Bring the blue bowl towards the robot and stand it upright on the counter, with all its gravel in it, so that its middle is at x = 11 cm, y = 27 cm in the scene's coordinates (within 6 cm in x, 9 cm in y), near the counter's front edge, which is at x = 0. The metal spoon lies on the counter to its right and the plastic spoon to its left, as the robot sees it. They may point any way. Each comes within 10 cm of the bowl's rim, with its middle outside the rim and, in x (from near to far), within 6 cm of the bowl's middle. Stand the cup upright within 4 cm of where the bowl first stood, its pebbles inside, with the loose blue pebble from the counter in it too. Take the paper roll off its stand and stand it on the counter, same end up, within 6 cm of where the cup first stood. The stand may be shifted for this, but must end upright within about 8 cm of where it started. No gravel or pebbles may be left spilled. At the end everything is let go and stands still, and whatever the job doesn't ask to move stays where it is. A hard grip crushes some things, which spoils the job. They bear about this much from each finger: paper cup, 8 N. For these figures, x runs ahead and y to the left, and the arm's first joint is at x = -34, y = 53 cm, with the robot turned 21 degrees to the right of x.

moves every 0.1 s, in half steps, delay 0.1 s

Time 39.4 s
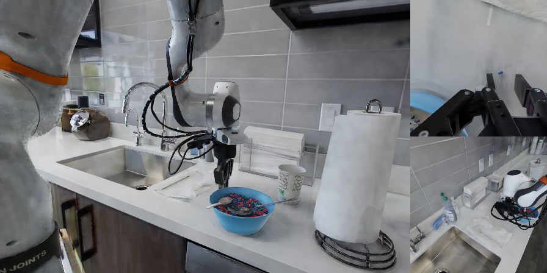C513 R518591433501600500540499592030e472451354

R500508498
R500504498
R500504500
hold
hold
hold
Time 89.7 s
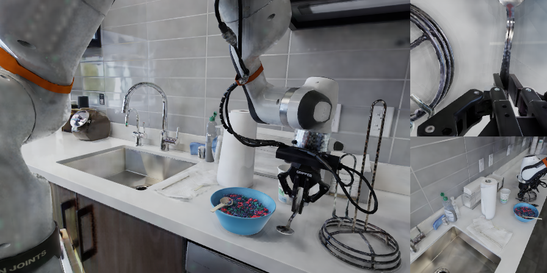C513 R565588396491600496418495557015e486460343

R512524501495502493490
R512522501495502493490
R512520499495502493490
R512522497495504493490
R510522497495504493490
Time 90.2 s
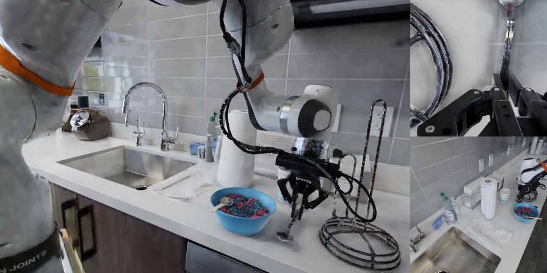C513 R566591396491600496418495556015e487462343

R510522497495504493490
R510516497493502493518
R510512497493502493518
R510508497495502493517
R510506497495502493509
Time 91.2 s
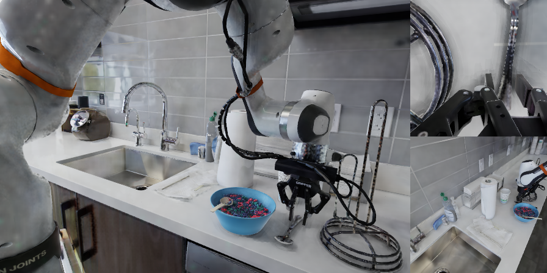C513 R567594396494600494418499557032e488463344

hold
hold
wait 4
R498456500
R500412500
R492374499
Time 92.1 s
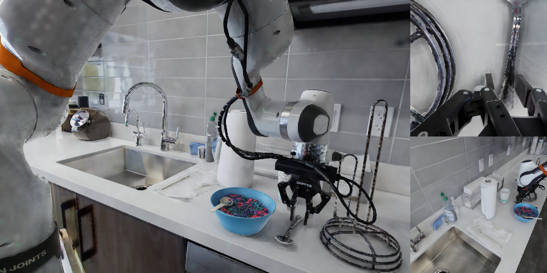C513 R569592396496600493418500558032e487461345

R480348496
R449360488502496504506
R422384481499494506506
R395428472499490508500
R375462465497490508500
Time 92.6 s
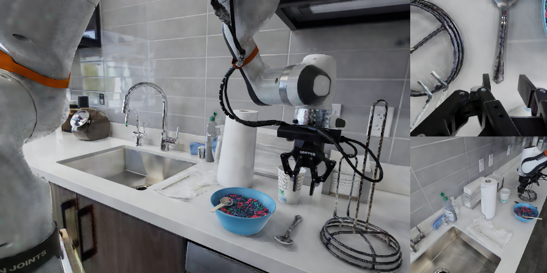C513 R567572397497600493418502558039e478453344

R374482461497490508500
R374488461499490506500
R376488461500488504500
R378486462500488504500
R378484462500488502500
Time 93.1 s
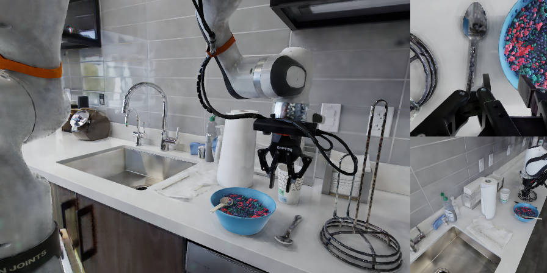C513 R547569393494599490415500553038e464444344

R380484462500490502500
R382484460500490500500
R382486458498490500500
R384486458498490500500
R390488459498490500500
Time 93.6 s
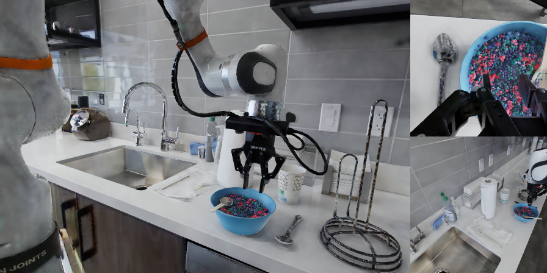C513 R531569390492599488413499548038e451438344

R413488466498492498500
R425488469500492498500
R435490474500494498500
R438492479500494500500
R444492479
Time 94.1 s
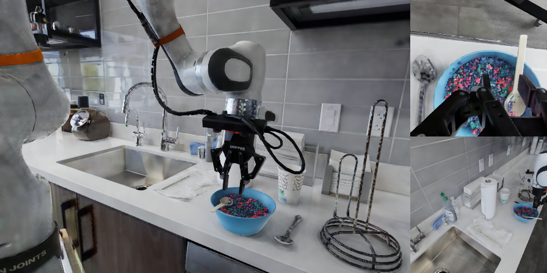C513 R517568385492599487411499545038e438435345

R450494482
R458494483500494498500
R461494485
R463494486
R463494488
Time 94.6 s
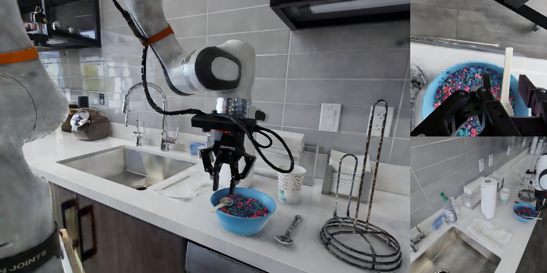C513 R512567384493599486410500543038e432434345

R465494488
R471494489
R477496489
R481496490
R483498490
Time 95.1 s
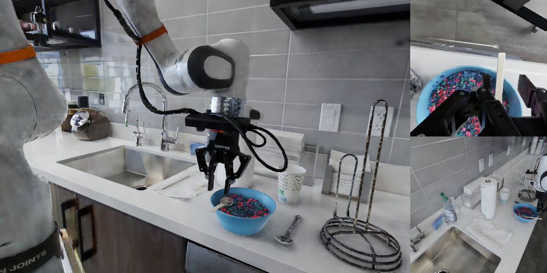C513 R510567383493599485410500543038e429434345

R485498492
R485498492
R489496493
R493496493
R496496496
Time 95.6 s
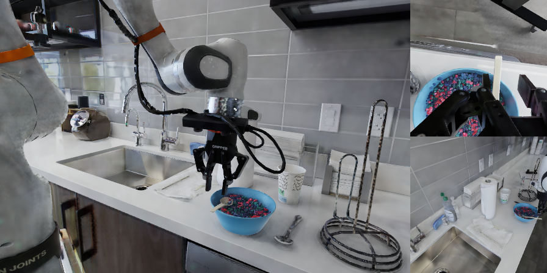C513 R508567383493599486409500542038e427434345

hold
hold
hold
R504504500
R502504500
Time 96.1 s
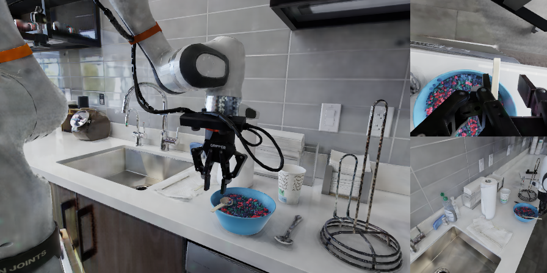C513 R507566382494599486409500542038e425434345

R502504502
R502502502
R502502504
R502502504
R502502504
R502502504
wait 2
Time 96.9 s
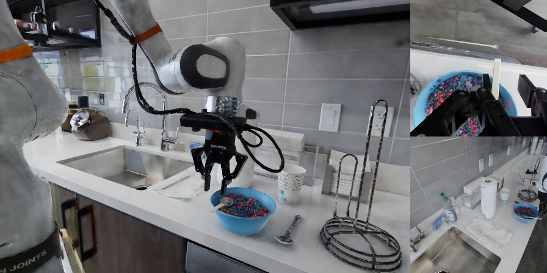C513 R507567382494599486409500542038e425434345

hold
hold
hold
hold
hold
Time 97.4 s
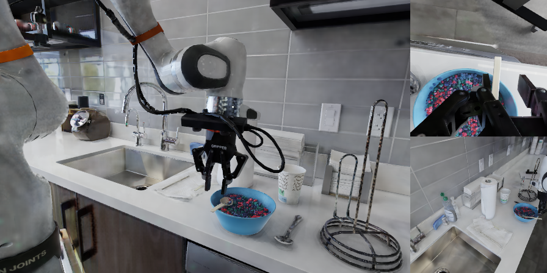C513 R508567383493599486409500542038e427434345

hold
R497520494500498502500
R497542492
R495560489
R496570485
R496564485
R495552487
R497532492
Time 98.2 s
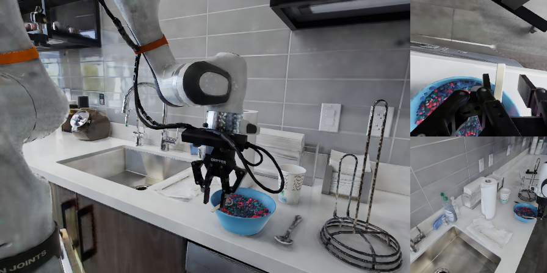C513 R507577382491599488409497541038e434434345

R499518492
R499508492496500496462
R499504492496500496462
R499502492496500496465
R495504493496500496474
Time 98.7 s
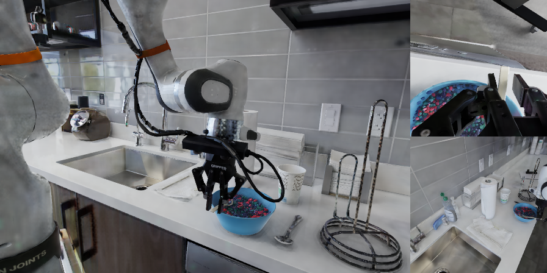C513 R508579381492599488409497541017e437435345

R495504493496500498483
R497502494496500498492
R495502493498500498492
R495502493498500500492
R495500493
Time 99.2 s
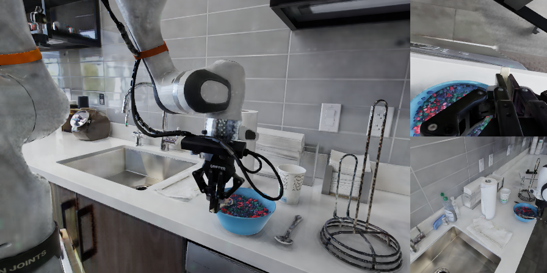C513 R507579381493599487409499541008e437434345

R495500493
R495500493
R496500496
R496470496
R496442496
R498412498
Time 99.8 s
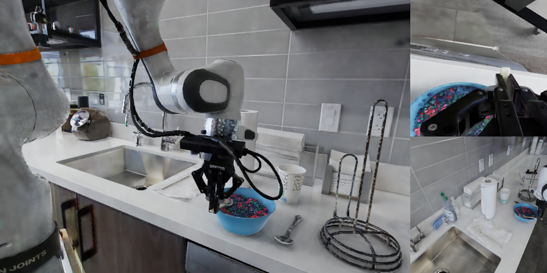C513 R507578380493599485409500541008e435434345

R503390506
R507406513
R506432519506498499492
R504460521508498499492
R504476521508498503492
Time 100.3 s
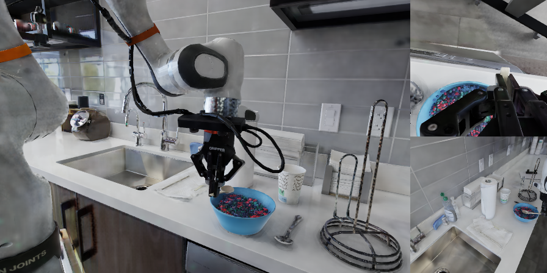C513 R507566378495598483409502542008e423434344

R502484518508496503492
R502486518507496505492
R504486519506498503492
R504486515
R505490511
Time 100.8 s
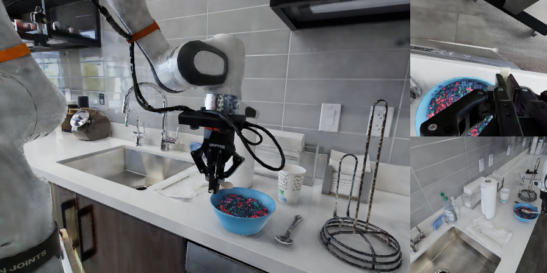C513 R507565380493599485409500541008e422434344

R502494504
hold
hold
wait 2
R487506525504504496492
R472508551509508495492
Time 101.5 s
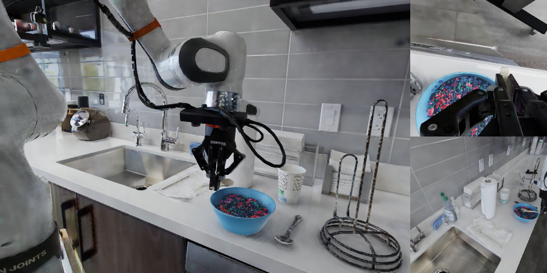C513 R506564381493599486409499541008e422434344

R461512574511512491492
R456516583511514489492
R454518583512516487492
R454518581512516485492
R470516553507514489492
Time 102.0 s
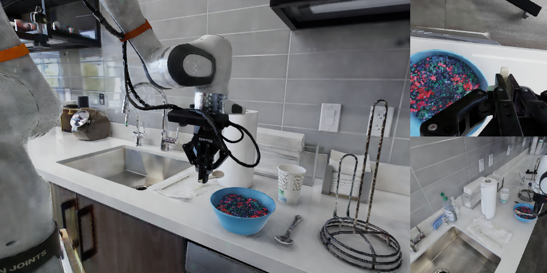C513 R498565397495600495412497547008e420434344

R472524551510516487492
R471534555512518487492
R474538551512516487492
R478562538511516489492
R487584523513516491492
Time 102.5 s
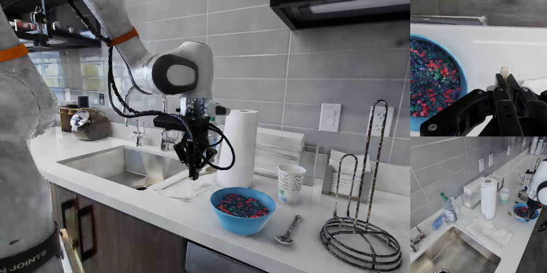C513 R493569407501600502415500553008e421434345

R494596513513516493492
R495598509510512497492
R497588510506508499492
R499576510504506500492
R501562512
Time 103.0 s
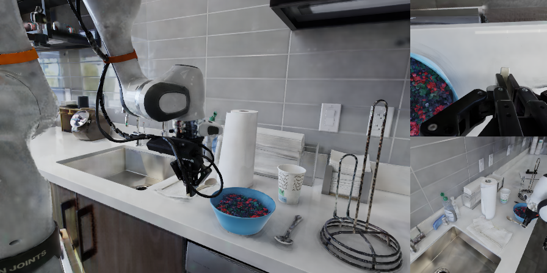C513 R492583407505600506418500558008e432435348

R499552512
R498538514
R498532514
R500528514
R502526514
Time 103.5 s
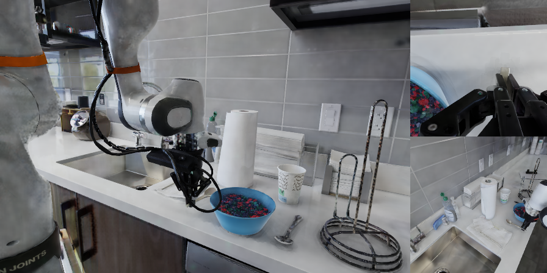C513 R492590407504600506419500558008e442436349

R500528514
R500528516
R496524518
R494518519504502500518
R493514521504502500518
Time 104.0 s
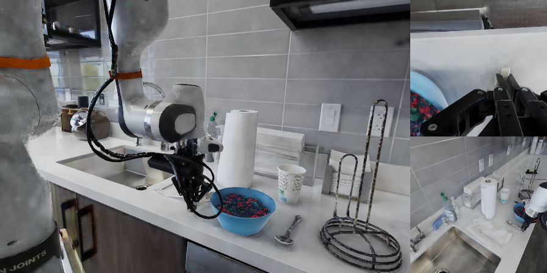C513 R493593406504600505419500559009e447437349

R494510519504500500517
R494508519504500500508
R494508517
R494508515
R497506510
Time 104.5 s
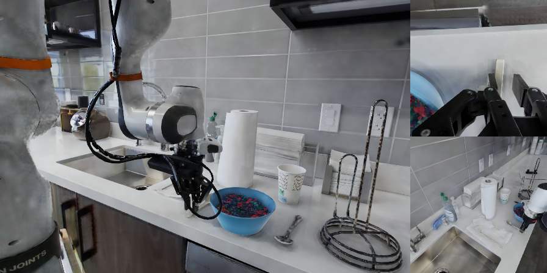C513 R492593408505600506419500559026e449438350

R500504504
hold
hold
hold
hold
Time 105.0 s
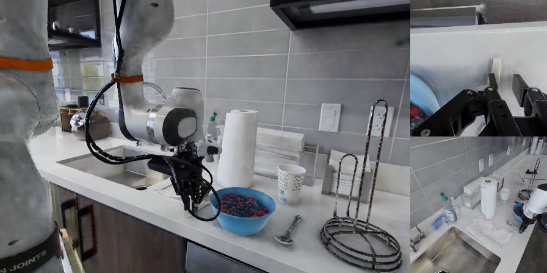C513 R492594409504600507419499559026e449438350

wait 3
R500468498
R500438498
R499410494
R498390486496496496500
R488376479495496495519
R477368475496496496519
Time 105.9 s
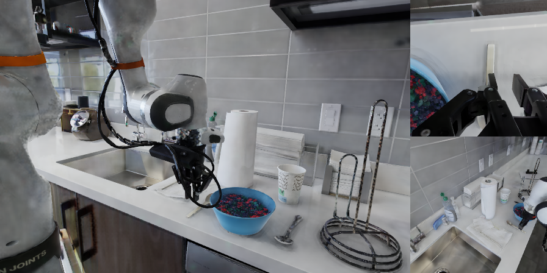C513 R493582410503600509420497560029e433436348

R463362474496496496538
R457358471498496496529
R454358466500496496540
R450360466500498498534
R459402471502498498525
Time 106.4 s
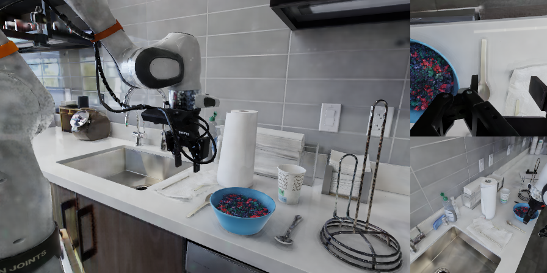C513 R488558407505600506420500560072e405436339

R470442480502498500517
R477478487502498502508
R483500490
R485506492503498506500
R485506494503498506500
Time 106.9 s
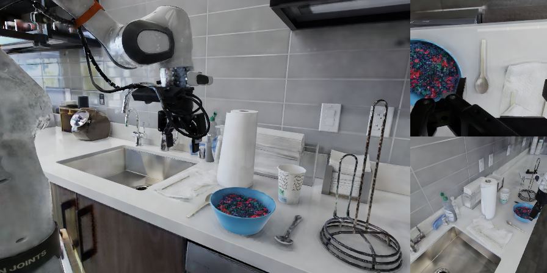C513 R486550405507600506420502560088e393440333

R488504497
R492500499
R496498500
hold
hold
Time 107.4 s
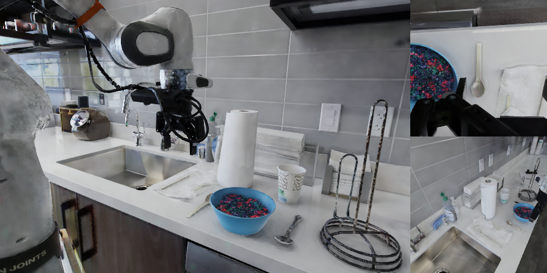C513 R484551405504600508419499559088e393440333

hold
hold
hold
hold
hold
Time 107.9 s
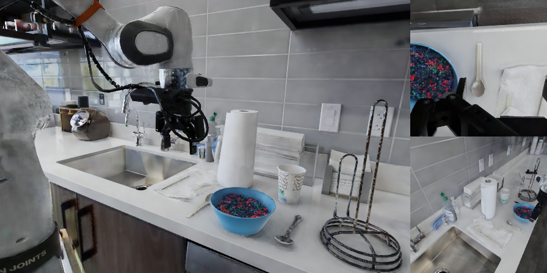C513 R484550404505600508419499559088e392440333

hold
hold
hold
hold
hold
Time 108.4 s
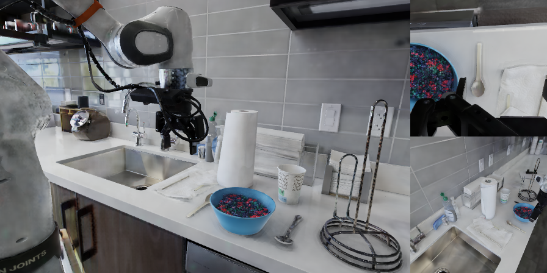C513 R484550404505600508419499559088e392440333

hold
hold
hold
hold
hold
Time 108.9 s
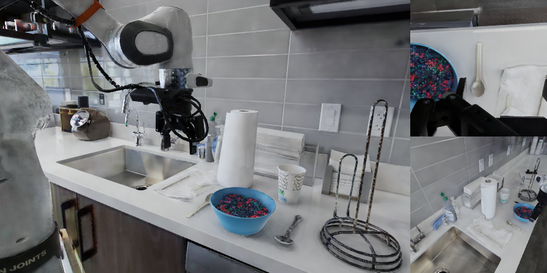C513 R484550404505600508419499559088e392440333

done
